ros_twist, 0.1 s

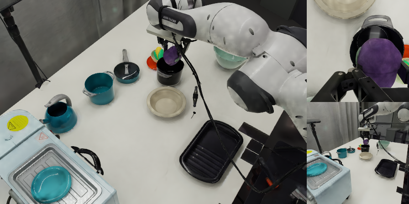R 697 -298 145, -1 0 -100, 100 8 -1, 56. Camera 234 477 947, 37 -51 -78, -81 -58 0

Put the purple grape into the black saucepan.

twist: {linear: {x: 0.008, y: 0.006, z: -0.110}, angular: {x: 0.00, y: 0.00, z: 0.00}}
gripper: {position: 0.016}
